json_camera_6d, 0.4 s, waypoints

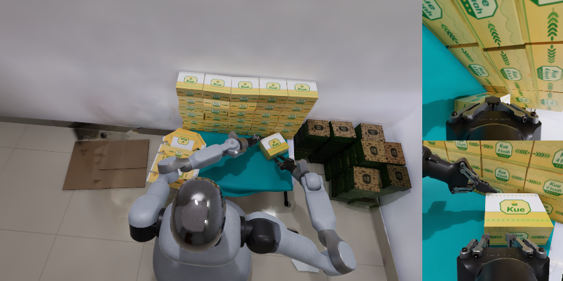R 396 103 1362, -36 -35 86, 90 -38 23, 31. L 327 -17 1418, 74 -19 65, 41 -63 -66, 0. Camera 1303, 2 -48 -88
{"right": {"position": [0.396, 0.103, 1.362], "rotation": [-0.247, -0.857, -0.452, 0.898, -0.378, 0.226], "gripper": 0.031}, "left": {"position": [0.327, -0.017, 1.418], "rotation": [-0.531, -0.754, 0.388, 0.415, -0.630, -0.657], "gripper": 0.000}}

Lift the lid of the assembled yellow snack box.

{"right": {"position": [0.394, 0.100, 1.364], "rotation": [-0.247, -0.858, -0.450, 0.898, -0.378, 0.226], "gripper": 0.030}, "left": {"position": [0.327, -0.014, 1.420], "rotation": [-0.533, -0.752, 0.388, 0.414, -0.632, -0.656], "gripper": 0.000}}
